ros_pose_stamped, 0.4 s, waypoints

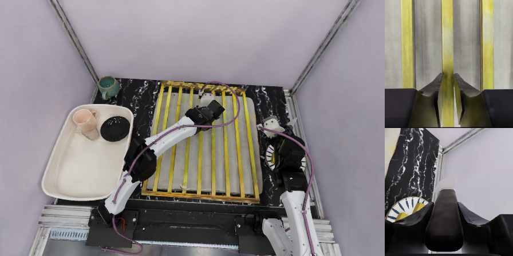R 317 -360 279, 95 -19 -27, 7 -68 73, 33. L 436 -44 124, 69 1 -72, -1 -100 -3, 17. Camera -88 -7 985, 49 1 -87, 5 -100 2
right_pose: {position: {x: 0.3171, y: -0.3600, z: 0.2787}, orientation: {x: 0.752, y: 0.261, z: 0.522, w: 0.305}}
right_gripper: {position: 0.0329}
left_pose: {position: {x: 0.4356, y: -0.0442, z: 0.1238}, orientation: {x: -0.928, y: 0.010, z: -0.372, w: 0.011}}
left_gripper: {position: 0.0168}

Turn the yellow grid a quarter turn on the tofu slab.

right_pose: {position: {x: 0.3172, y: -0.3600, z: 0.2789}, orientation: {x: 0.752, y: 0.261, z: 0.523, w: 0.305}}
right_gripper: {position: 0.0000}
left_pose: {position: {x: 0.4470, y: -0.0457, z: 0.1618}, orientation: {x: -0.910, y: -0.005, z: -0.414, w: -0.005}}
left_gripper: {position: 0.0000}
